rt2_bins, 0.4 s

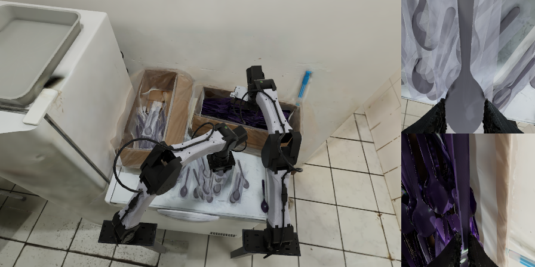R 568 -216 184, 45 -17 -88, 82 -32 48, 9. L 252 -71 114, -14 -4 -99, 25 -97 1, 30. Camera -97 2 984, 52 2 -86, 6 -100 1

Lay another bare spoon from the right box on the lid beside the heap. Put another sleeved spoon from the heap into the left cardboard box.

0 111 130 140 128 129 128 255 135 142 137 129 125 123 255
